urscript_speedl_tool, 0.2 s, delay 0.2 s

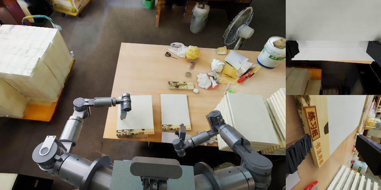R 352 1366 490, 23 53 82, 1 -84 54, 63. L -173 1302 598, -20 98 -1, 3 0 -100, 96. Camera 1425, 1 85 52, 100 -1 0

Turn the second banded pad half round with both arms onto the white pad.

speedl(in_tool([0.034, 0.068, -0.055, -0.48, 0.61, -0.07]), a=5) # right
rq_move(89) # right
speedl(in_tool([-0.032, 0.002, -0.095, 0.00, 0.00, 0.00]), a=5) # left
rq_move(0) # left
